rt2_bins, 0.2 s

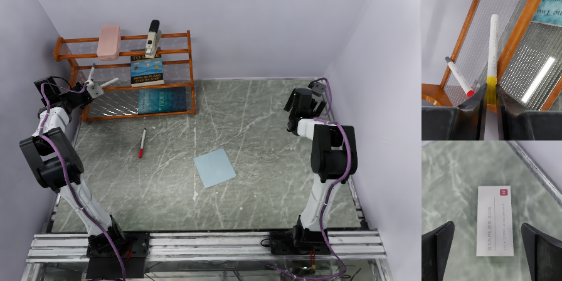R 530 -403 78, 76 -50 -42, -55 -84 0, 83. L 550 448 174, 81 -48 -34, -56 -46 -69, 12. Camera -135 4 952, 50 -1 -86, -1 -100 1

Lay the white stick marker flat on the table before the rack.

0 128 128 128 128 128 128 22 123 127 137 128 128 128 255
